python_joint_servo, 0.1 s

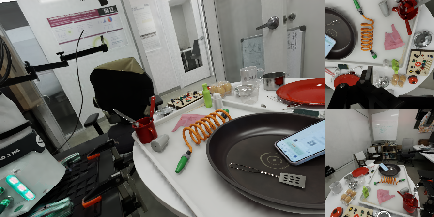R joints 3 -46 3 -144 2 111 -3, 364 43 496, 22 1 -98, -14 99 -2, 88. Camera 237 -474 333, 31 89 -34, 87 -41 -28
arm.servo_j([0.048, -0.802, 0.061, -2.513, 0.034, 1.936, -0.048])
arm.gripper.move(0.088)

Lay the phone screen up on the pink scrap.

arm.servo_j([0.005, -0.763, 0.041, -2.566, 0.016, 2.047, -0.042])
